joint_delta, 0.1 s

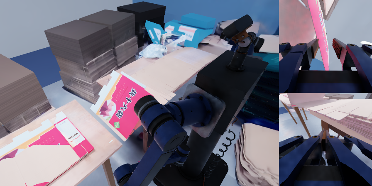R joints -76 34 -132 -65 49 106, 242 -197 35, 61 61 -50, 71 -70 1, 0. L joints 84 80 -91 81 102 123, 301 201 120, 100 -2 -3, 4 51 86, 34. Camera -173 690 887, 53 -55 -65, -71 -70 0

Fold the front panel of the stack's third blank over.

L493540538466477599501
